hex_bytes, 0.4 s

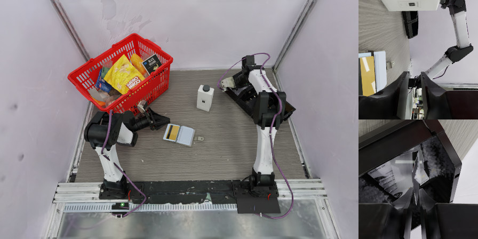R 325 891 755, -15 89 43, -29 -46 84, 10. L -90 844 490, 89 6 45, 6 -100 0, 20. Camera 952, -3 86 50, 100 3 0

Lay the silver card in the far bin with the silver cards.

7FD8087FF800808805E90800800800800800800C5F
